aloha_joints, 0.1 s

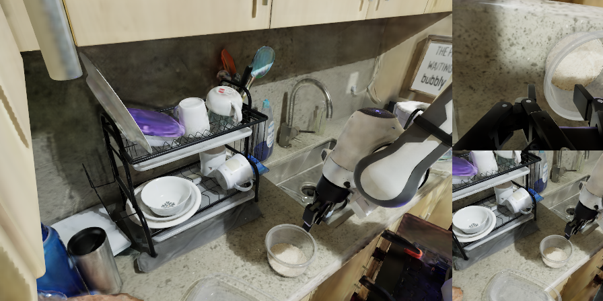R joints 14 -6 1 -166 22 171 2, 378 83 270, 17 11 -98, 16 98 13, 46. Camera 233 620 816, 55 -65 -53, -76 -65 1
[0.241, -0.111, 0.017, -2.904, 0.393, 2.984, 0.042, 0.52]

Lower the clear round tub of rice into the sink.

[0.291, 0.098, 0.041, -2.814, 0.706, 3.090, -0.209, 0.52]
